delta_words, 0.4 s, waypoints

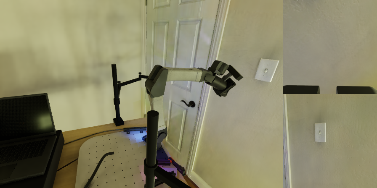R 481 345 734, 84 46 29, 12 36 -93, 0. Camera 607, 0 42 91, 100 0 0

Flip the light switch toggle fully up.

R right 89 up 40 away 40 tipaway 33 cw 6 tipright 5
